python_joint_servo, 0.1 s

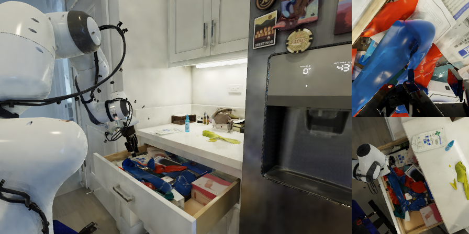R joints 40 28 -17 -111 -9 142 97, 602 228 -54, 17 -17 -97, 90 42 8, 50. Camera -112 -374 293, 89 43 -16, 44 -90 0
arm.servo_j([0.696, 0.495, -0.294, -1.941, -0.158, 2.486, 1.687])
arm.gripper.move(0.050)

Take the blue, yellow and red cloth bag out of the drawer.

arm.servo_j([0.667, 0.573, -0.278, -1.920, -0.136, 2.566, 1.670])
arm.gripper.move(0.051)
